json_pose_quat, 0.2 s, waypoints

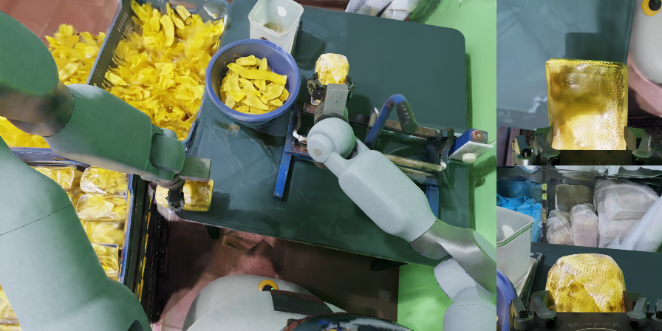R 692 -70 181, 88 -3 -48, 0 -100 7, 74. L 328 270 94, 1 2 -100, -100 -8 -2, 73. Camera 110 63 1027, 33 5 -94, 16 -99 0
{"right": {"position": [0.692, -0.070, 0.181], "rotation": [0.029, 0.859, 0.017, 0.511], "gripper": 0.074}, "left": {"position": [0.328, 0.270, 0.094], "rotation": [0.012, -0.735, 0.678, 0.001], "gripper": 0.073}}

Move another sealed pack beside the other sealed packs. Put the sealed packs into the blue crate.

{"right": {"position": [0.636, -0.041, 0.200], "rotation": [0.016, 0.856, 0.058, 0.513], "gripper": 0.052}, "left": {"position": [0.297, 0.327, 0.099], "rotation": [0.001, -0.729, 0.685, -0.001], "gripper": 0.052}}
